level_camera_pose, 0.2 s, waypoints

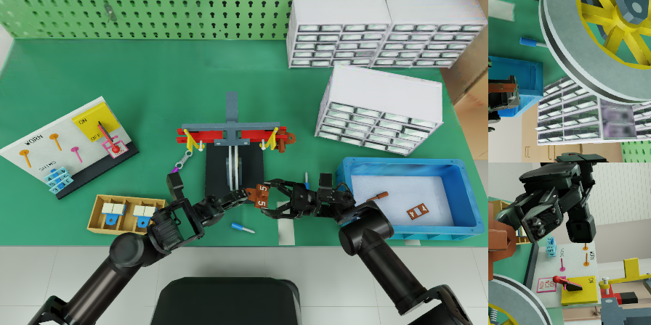R 55 822 282, -99 3 12, 13 13 98, 70. L -9 803 275, 82 31 49, 32 -95 7, 29. Camera 990, 0 90 43, 100 0 0
R514706320401503512513513598070 L498701319582531549532405507029

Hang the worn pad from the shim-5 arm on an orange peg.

R514706320401503512513513598029 L493699316582530549531405506030
